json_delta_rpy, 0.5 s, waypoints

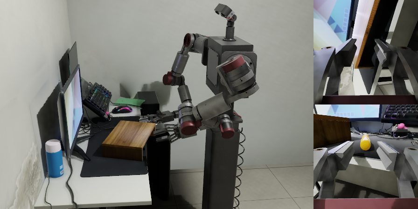R 396 -205 18, 95 29 -6, 29 -96 0, 42. L 341 151 84, 95 -14 -28, -31 -20 -93, 34. Camera 520 1773 856, -10 -93 -34, -99 11 0

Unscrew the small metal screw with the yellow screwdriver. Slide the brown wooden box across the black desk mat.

{"right": {"grip": 0.50}, "left": {"position": {"x": -8.1, "y": -29.5, "z": -13.6}, "rotation": {"roll": 11.4, "pitch": -18.0, "yaw": -13.8}, "grip": 0.42}}
